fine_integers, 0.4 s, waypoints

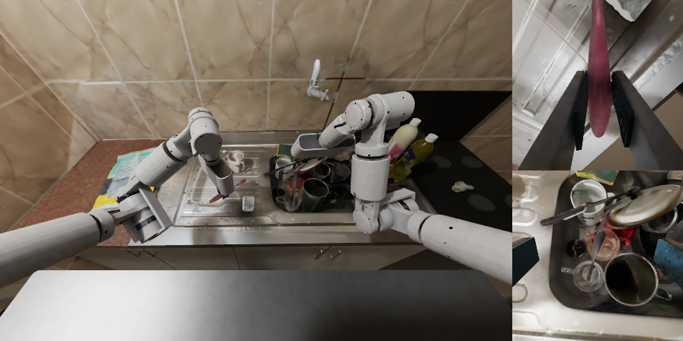R 524 -187 205, 49 4 -87, 9 -100 0, 94. L 422 130 122, 1 0 -100, -79 -62 0, 17. Base. Head 0 49. Camera 61 1 663, 66 0 -75, 0 -100 0
52431,-18705,20483,-30131,-1304,-7975,9400,42154,12989,12210,28239,-13762,117,1748,0,0,0,-1,8474

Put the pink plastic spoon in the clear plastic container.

52437,-18690,20483,-30126,-1310,-7981,9400,44819,15171,12275,30532,-7390,36,1219,-11,10,-2,-1,8474
